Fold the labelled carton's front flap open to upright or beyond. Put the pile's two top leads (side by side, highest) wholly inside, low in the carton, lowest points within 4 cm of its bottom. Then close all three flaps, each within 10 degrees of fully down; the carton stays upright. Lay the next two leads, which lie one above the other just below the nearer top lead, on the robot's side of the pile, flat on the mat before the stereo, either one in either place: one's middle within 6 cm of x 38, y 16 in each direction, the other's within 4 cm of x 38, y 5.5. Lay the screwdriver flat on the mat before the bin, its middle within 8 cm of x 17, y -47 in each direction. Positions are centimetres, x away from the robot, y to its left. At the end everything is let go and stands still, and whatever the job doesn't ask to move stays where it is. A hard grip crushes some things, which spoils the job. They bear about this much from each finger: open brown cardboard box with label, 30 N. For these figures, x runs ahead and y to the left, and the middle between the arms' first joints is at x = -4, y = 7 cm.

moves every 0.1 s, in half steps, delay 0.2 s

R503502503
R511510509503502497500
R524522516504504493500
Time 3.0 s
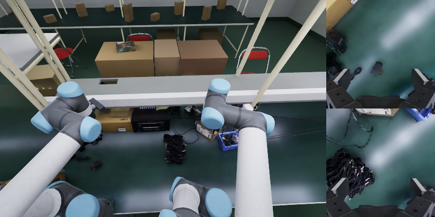C548 R552664361500600502578501438085 L409664355500600501578501437085

R536534524509506489500
R547544527510508485500
R559552530513510482500
R566558529513512482500
R570562527515514481500
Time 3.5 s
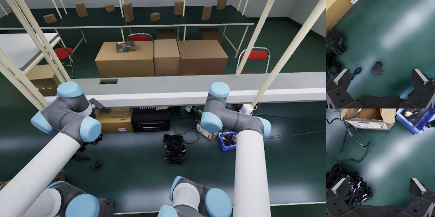C548 R559670366509599508576499435085 L409664355500600501578501437085

R572562520518516478500
R575562515518518475500
R573558505518518475500
R572554498518520475500
R567548486518520475500
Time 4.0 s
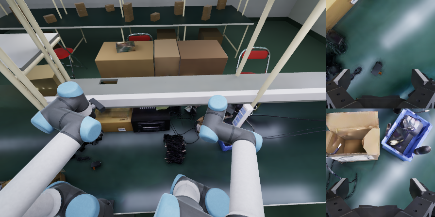C548 R576682372528594520567496426085 L409664355500600501578501437085

R561544480519520476500
R553538472518518478500
R548532466516518479500
R541526461515518481500
R534522460513518482500
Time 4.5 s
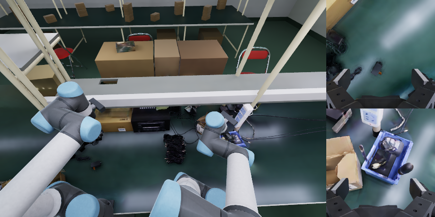C548 R590691369549582529554497416085 L409664355500600501578501437085

R525518462512516483500
R518514467509512489500
R513510473506508492500
R508508482504506496500
R503506489
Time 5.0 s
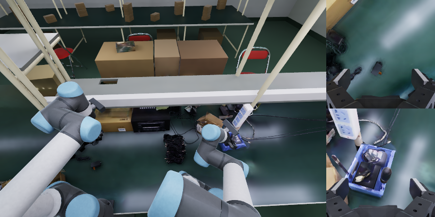C548 R597694362562572530544500410085 L409664355500600501578501437085

R499506493
R499506496
R499508496
R499508496
R497504497
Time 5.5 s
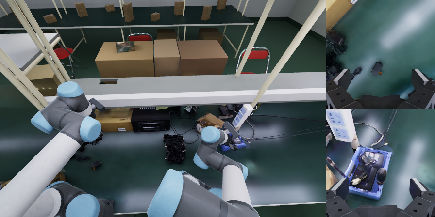C548 R598694360564570530542501409085 L409664355500600501578501437085

hold
hold
hold
hold
R507510502500500500473
R513522505500500500473
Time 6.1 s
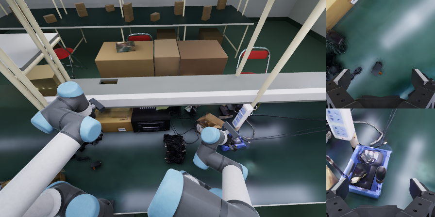C548 R598695360564571530542501409085 L409664355500600501578501437085

R515530505499500501474
R514530506499500501488
R515528505
R515528507
R514526506500500500493
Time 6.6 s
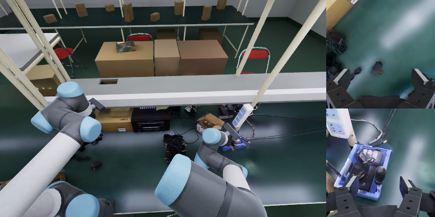C548 R600699361564571530542500409058 L409664355500600501578501437085

R514524506500500500493
R515522505500500500488
R515522505500500500494
R515522507500498500489
R517522509500498500494
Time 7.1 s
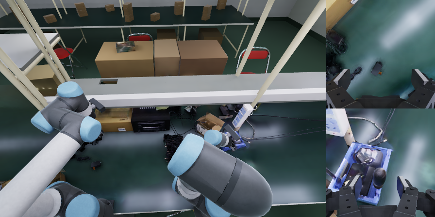C548 R604705362564571530541500409049 L409664355500600501578501437085

R513514507500500500460
R506508503500500500460
R501500501500500500460
R501500501500500500475
R501500501500500500480
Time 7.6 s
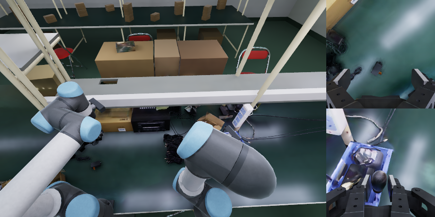C548 R606708363564571530542500409023 L409664355500600501578501437085

R501500501500500500480
R500500500500500500480
hold
hold
hold
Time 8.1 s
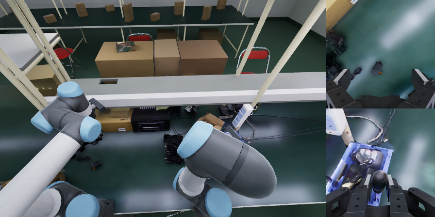C548 R606708364564571530542500409020 L409664355500600501578501437085

hold
R500488500
R500476500
R500466500
R501464501
R501464501
R501464501
R501464501
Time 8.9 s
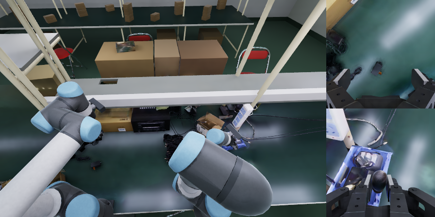C548 R606703363564571530542500409020 L409664355500600501578501437085

R503462503
R503462503
R501462501
R501462501
R501462501
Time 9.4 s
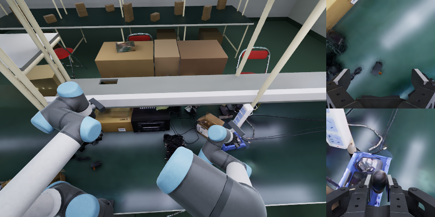C548 R606696363564571529542500409020 L409664355500600501578501437085

R503474503
R501486501
R501494501
R501494501
R501496501
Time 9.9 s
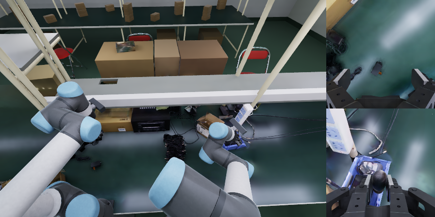C548 R606691363564571530542500409020 L409664355500600501578501437085

R501496501
R501496501
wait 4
R505508490495502513490
R508514482491504525490
R508514482492504527490
R508514482492504527490
R508518479492504529490
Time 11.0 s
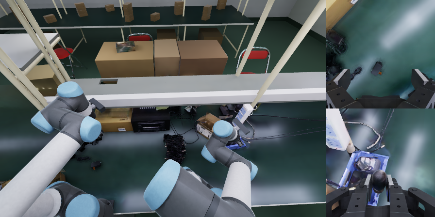C548 R607692362559576527541501409020 L409664355500600501578501437085

R509516480492504527490
R507520485494502525490
R506524486492502527490
R506526486492504529490
R506528486491504528490
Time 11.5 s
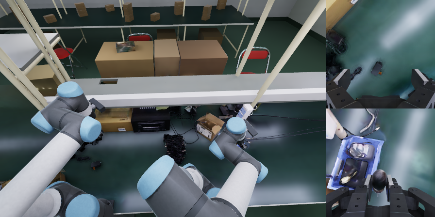C548 R609696357541589520537503407020 L409664355500600501578501437085

R506530486492504527490
R506532486491504528490
R503522492495502518490
R506522492494502520490
R505524490494502522490
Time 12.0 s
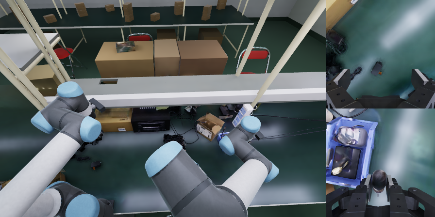C548 R610702354521597513533505406020 L409664355500600501578501437085

R506532486491504528490
R503522492495502518490
R505522490495502518490
R505524490494504522490
R506532486491504528490
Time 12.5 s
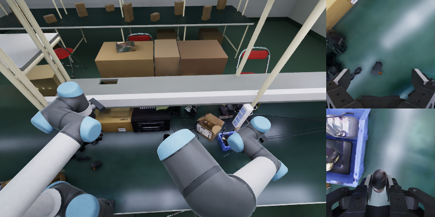C548 R611707352507599508531505405020 L409664355500600501578501437085

R503522492494502520490
R503522492495502518490
R505524490494504522490
R506530486491504528490
R505522490494502520490
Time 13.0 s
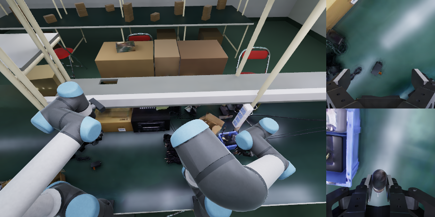C548 R612711350492600503529505404020 L409664355500600501578501437085

R503522492495502518490
R505524490495504521490
R505530487494504528490
R503520492494504520490
R503520492494502520490
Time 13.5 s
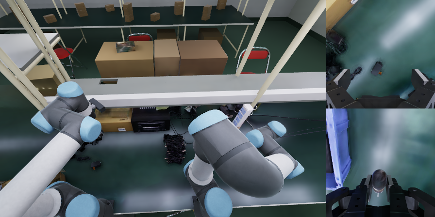C548 R614717347474597498525505403020 L409664355500600501578501437085

R505522490494504522490
R506530486492504529490
R503522492494504520490
R503522492494502520490
R505524490495502521490
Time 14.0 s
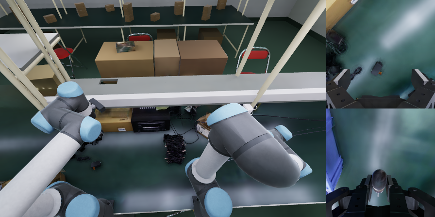C548 R615722344456589493521503402019 L409664355500600501578501437085

R506530486492504527490
R505520490495504518490
R503520492494504520490
R505522490494502522490
R505530487491504528490
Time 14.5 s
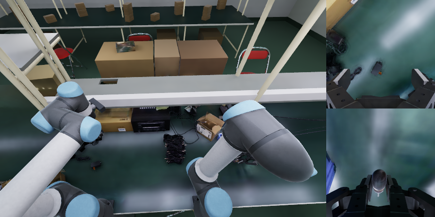C548 R616727342443582490519502402019 L409664355500600501578501437085

R505530487494502520490
R502532490495502513490
R500532492500500506490
R500534492
R500522494500502503516
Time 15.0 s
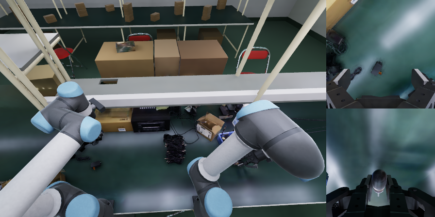C548 R617733340431571488517500402019 L409664355500600501578501437085

R497512497499502501516
R496504498499500501516
R496504498500500500510
hold
hold
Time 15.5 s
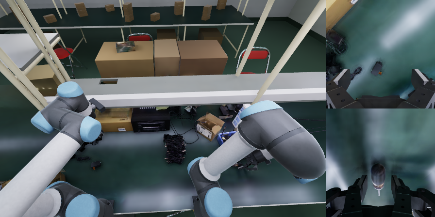C548 R618736339431571488517500401035 L409664355500600501578501437085

hold
hold
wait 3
R500488500500500500518
R501476501500500500518
R504466502501500499517
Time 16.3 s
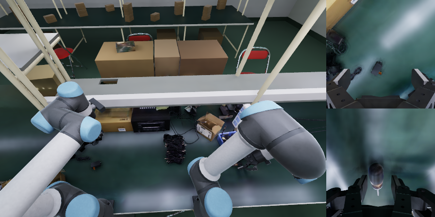C548 R617736339430571488517500401035 L409664355500600501578501437085

R504472502500500497506
R496476501502498490508
R489476503503498483508
R483474502505498479508
R482476501505498479509
